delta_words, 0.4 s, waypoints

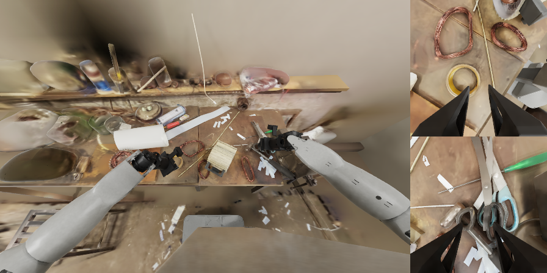R 338 670 359, -13 92 37, 99 14 0, 59. L -164 660 238, 35 91 23, 55 0 -84, 37. Base. Camera 726, -1 84 54, 100 1 0

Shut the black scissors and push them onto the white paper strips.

R left 5 down 10 away 4 tipaway 0 close 1 L right 0 close 1 B500500500
